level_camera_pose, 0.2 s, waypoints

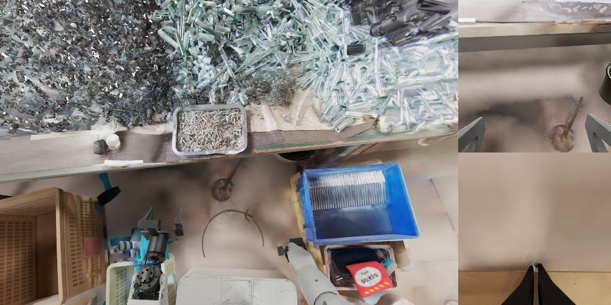R 337 1365 -111, 37 93 5, -14 0 99, 4. L -234 823 46, 3 40 92, 100 -3 -2, 89. Camera 1378, -3 96 29, 100 3 0
R584841222537593505486500599004 L442706261503540592600497498089

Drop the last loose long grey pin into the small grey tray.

R584841222537593505486500599000 L442706262
